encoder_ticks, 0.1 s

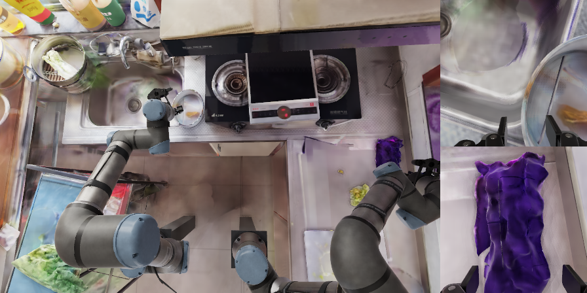R joints -147 -126 -91 -41 106 -50, 343 -855 236, 34 -3 -94, -9 -100 0, 87. L joints -87 -110 -110 -35 95 -17, 613 136 263, 24 9 -97, 34 -94 0, 44. Camera 282 -189 1309, 16 9 -98, 0 -100 -9
379,617,1016,1585,3250,1480,87,1057,792,792,1652,3124,1857,44

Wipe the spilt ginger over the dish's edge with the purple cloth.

384,603,1016,1599,3250,1480,87,1059,774,789,1672,3122,1859,44
